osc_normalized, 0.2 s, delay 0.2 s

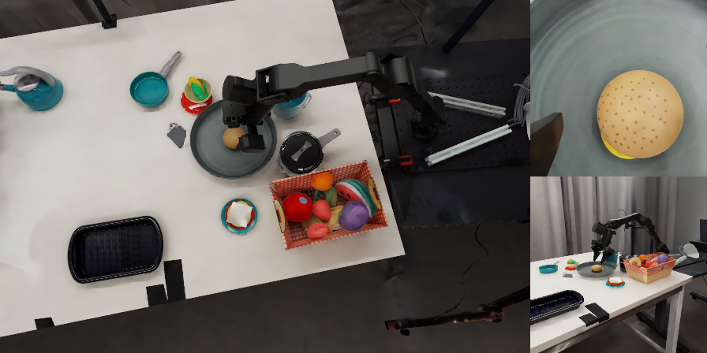R 560 10 75, 48 12 -87, 11 -99 -7, 83. Camera 505 374 954, -1 -26 -97, -100 7 0

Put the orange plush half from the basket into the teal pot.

[-0.183, 0.135, 0.100, 0.137, 0.144, -0.287, -0.92]
